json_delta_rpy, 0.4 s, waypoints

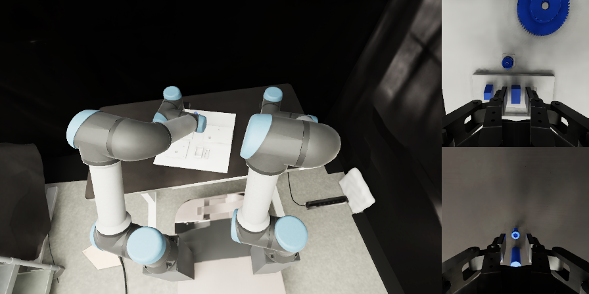R 528 -265 67, 0 0 -100, -22 -98 0, 28. L 605 164 35, -1 0 -100, -21 -98 0, 25. Camera -170 -14 1076, 53 -2 -85, -7 -100 -2

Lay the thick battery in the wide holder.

{"right": {"position": {"x": 0.2, "y": -0.1, "z": -0.2}, "rotation": {"roll": 0.0, "pitch": 0.0, "yaw": -0.1}}, "left": {"position": {"x": 0.0, "y": 12.2, "z": 41.7}, "rotation": {"roll": -0.1, "pitch": -0.2, "yaw": 0.0}, "grip": 0.31}}
